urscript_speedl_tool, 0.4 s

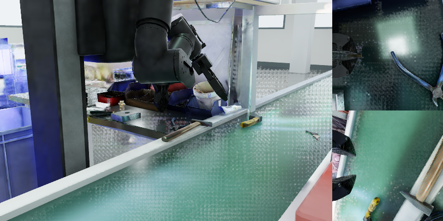R 203 214 1084, 59 81 -5, 13 -3 99, 38. L -20 333 1383, 0 100 0, -76 0 -65, 5. Camera 364, 0 24 97, 100 0 0

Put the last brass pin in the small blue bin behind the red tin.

speedl(in_tool([0.000, 0.000, 0.000, 0.00, 0.00, 0.00]), a=5) # right
rq_move(147) # right
speedl(in_tool([-0.048, -0.013, -0.007, 0.02, 0.02, -0.13]), a=5) # left
rq_move(255) # left
